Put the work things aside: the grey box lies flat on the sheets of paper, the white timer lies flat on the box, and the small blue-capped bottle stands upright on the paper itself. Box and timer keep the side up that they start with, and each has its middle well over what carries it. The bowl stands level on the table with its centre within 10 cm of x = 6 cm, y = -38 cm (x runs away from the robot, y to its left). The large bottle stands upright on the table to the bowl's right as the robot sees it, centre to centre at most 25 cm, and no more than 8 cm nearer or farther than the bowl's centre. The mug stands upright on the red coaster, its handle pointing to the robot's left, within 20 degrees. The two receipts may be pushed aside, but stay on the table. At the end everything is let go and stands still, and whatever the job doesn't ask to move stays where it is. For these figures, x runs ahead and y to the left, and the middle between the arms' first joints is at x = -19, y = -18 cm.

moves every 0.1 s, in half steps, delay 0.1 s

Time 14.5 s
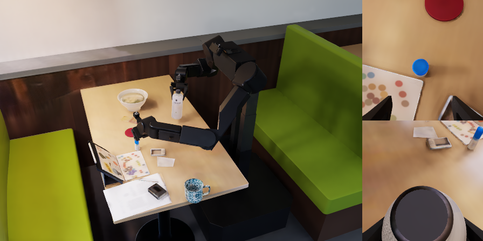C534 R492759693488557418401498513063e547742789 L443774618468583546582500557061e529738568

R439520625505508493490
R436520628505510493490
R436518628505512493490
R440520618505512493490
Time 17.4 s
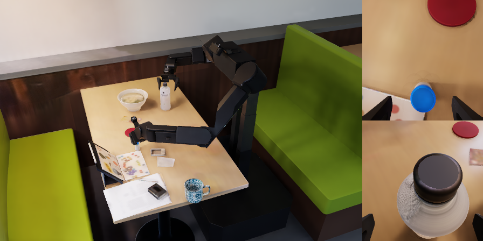C534 R475765740487559421401500516084e545722800 L437787625466582547582501558061e524740575

R462430550527482520462 L493532508497500497481
R430438523538474531482 L497518501497500497481
R415454499541466540500e415470499 L499508497496500499490
R407468487539468546500e422506486 L499506497
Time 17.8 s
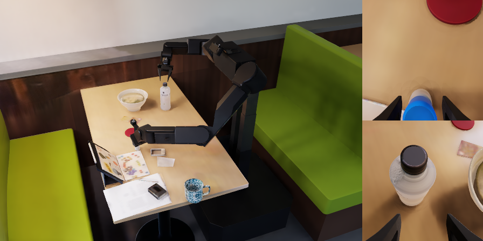C534 R464756750486576437402480498045e537715802 L436791626467582547582500558041e522740577

R424510476533468544500 L499506497498500499460
R421536467526468550500 L496504499498500499460
R445544446505476538500 L499506497498500499474
R484548469514478520500e486460510 L498504499498500499476
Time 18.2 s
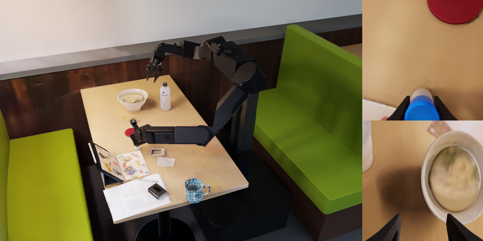C534 R448764748471582451414455475045e527719799 L436791626466582547582501558024e522740577

R492522486507490511500e492466510 L501506498499500497476
R511512500507494498500 L501504498499500497476
R507500494 L503488499
R503498491 L503470499
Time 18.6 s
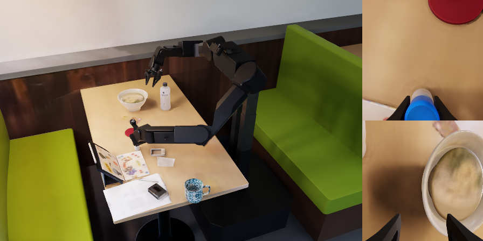C534 R446767747469583453417452470045e526715800 L436791626468583545582500558024e522739578

R503498491 L499452504
R503498491 L494438504504502506490
R503496492 L492450504504500508490
R503496492 L491466501504500508490
